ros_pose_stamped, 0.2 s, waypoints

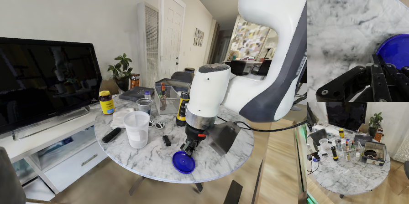R 334 260 15, 0 0 -100, 1 100 0, 3. Camera 227 547 391, 69 -57 -45, -64 -77 0
pose: {position: {x: 0.3344, y: 0.2600, z: 0.0146}, orientation: {x: 0.004, y: 1.000, z: -0.002, w: 0.001}}
gripper: {position: 0.0026}

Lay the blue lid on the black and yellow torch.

pose: {position: {x: 0.3319, y: 0.2564, z: 0.0508}, orientation: {x: 0.004, y: 1.000, z: -0.002, w: 0.000}}
gripper: {position: 0.0000}
